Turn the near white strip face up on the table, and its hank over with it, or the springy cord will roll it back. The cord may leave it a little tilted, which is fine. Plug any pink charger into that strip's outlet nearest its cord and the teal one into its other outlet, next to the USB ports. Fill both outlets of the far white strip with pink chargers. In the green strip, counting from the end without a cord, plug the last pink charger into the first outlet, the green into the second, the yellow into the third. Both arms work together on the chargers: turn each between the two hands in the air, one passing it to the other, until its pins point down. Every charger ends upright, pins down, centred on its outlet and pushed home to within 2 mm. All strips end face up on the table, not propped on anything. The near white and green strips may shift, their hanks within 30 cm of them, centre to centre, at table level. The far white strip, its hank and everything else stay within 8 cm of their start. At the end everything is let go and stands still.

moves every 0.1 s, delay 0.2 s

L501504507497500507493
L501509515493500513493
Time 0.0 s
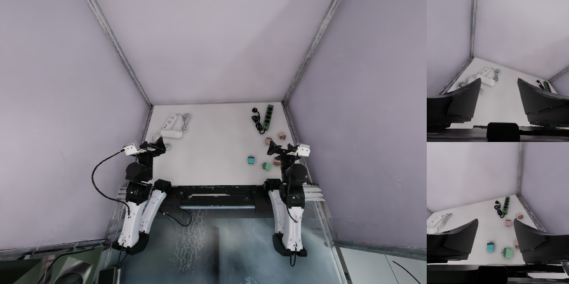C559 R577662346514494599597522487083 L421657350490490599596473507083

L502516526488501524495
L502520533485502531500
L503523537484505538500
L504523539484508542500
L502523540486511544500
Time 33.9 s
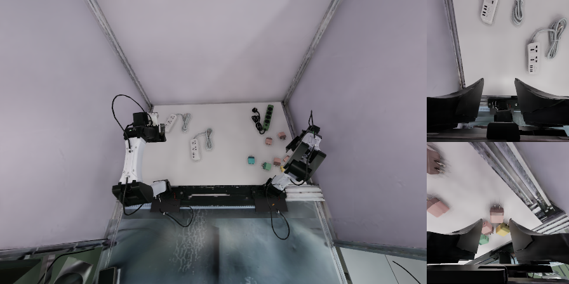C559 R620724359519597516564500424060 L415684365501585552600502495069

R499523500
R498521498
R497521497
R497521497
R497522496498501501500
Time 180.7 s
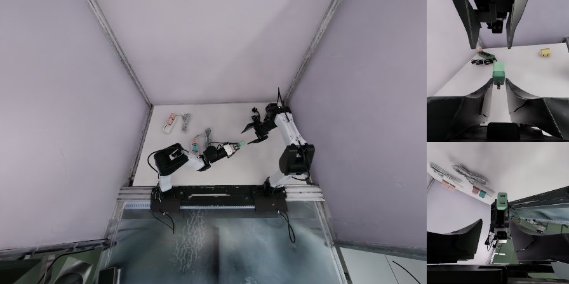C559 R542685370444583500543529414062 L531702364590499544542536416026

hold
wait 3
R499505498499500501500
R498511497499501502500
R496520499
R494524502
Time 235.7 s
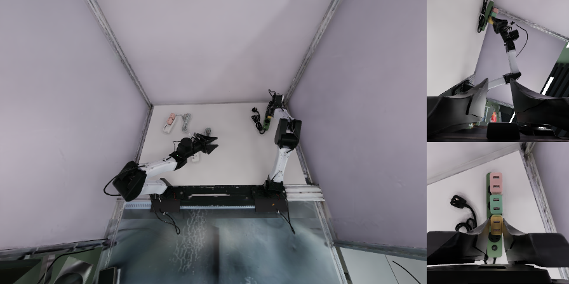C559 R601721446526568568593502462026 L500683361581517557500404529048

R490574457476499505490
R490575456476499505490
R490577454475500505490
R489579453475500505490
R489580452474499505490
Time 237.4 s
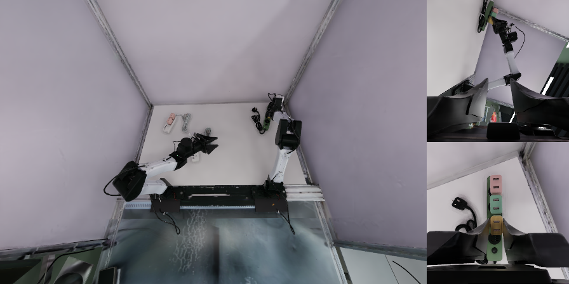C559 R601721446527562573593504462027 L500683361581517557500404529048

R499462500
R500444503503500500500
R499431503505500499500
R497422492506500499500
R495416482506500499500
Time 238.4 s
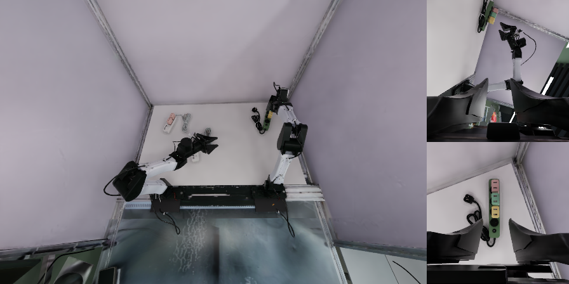C559 R600701437527566570593503462059 L500683361581517557500404529048

R494472484503500499500
R495485488
R495491488
R494487488
R494480489503500500500
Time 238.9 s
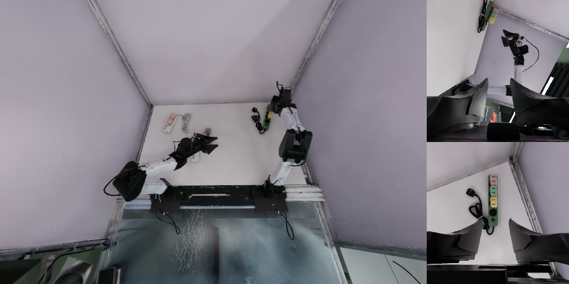C559 R598693427527566570592503462059 L500683361581517557500404529048

R495477492505500499500
R496479495505500499500
R496483498504500499500
R497484500504500500500
R497485500504500500500
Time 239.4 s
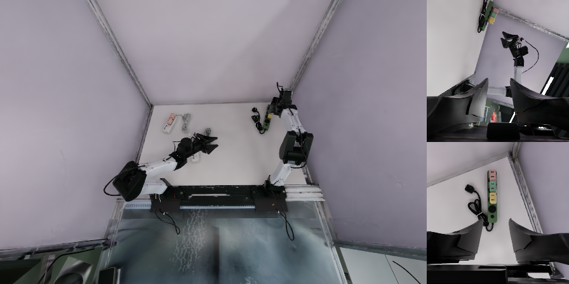C559 R598692424527567569592502462059 L500683361581517557500404529048

R497485500504500500500
R496485500503500500500
R498487500503500500500
R498491500
R499495501
R499498502
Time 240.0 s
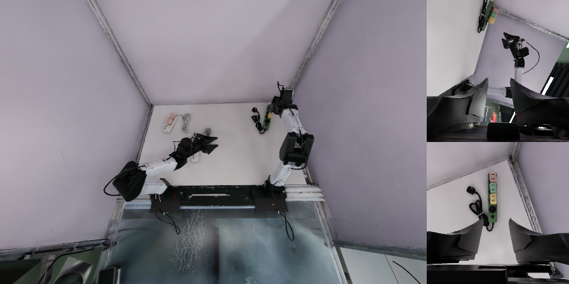C559 R598689424527565571592503462059 L500683361581517557500404529048

hold
R500499502
R500499502
R500499502
hold
hold
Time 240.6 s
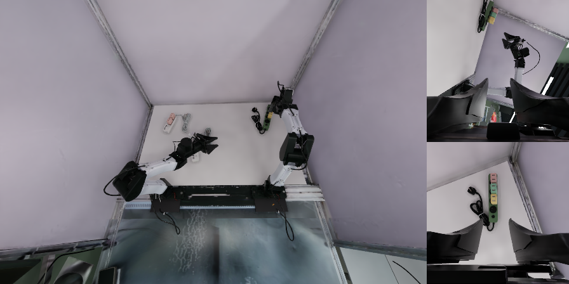C559 R597688424527565571592503462059 L500683361581517557500404529048

hold
R501502500
hold
hold
R501502500
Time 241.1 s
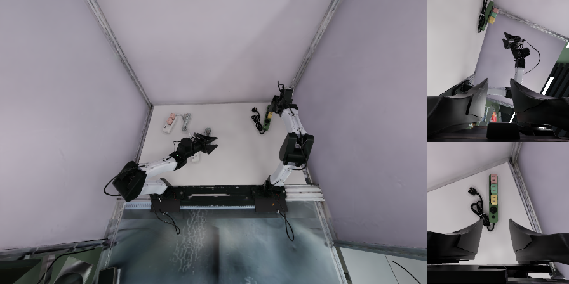C559 R597688424527565571592503462059 L500683361581517557500404529048

R501502500
hold
hold
hold
hold
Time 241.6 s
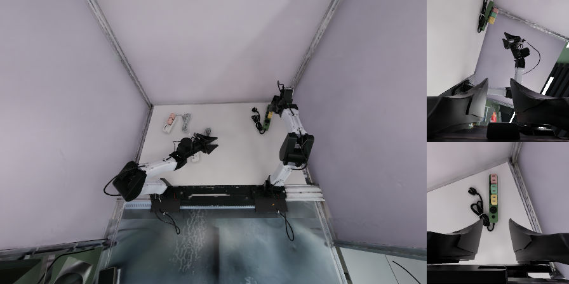C559 R597688424527565571592503462059 L500683361581517557500404529048

hold
hold
hold
hold
hold
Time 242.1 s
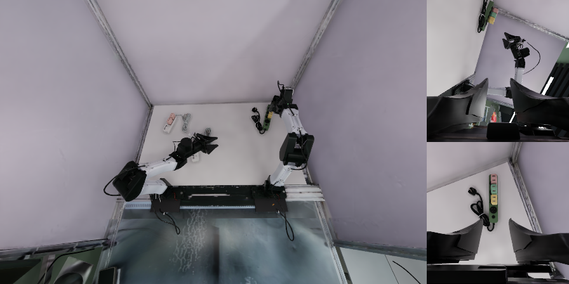C559 R597688424527565571592503462059 L500683361581517557500404529048

done
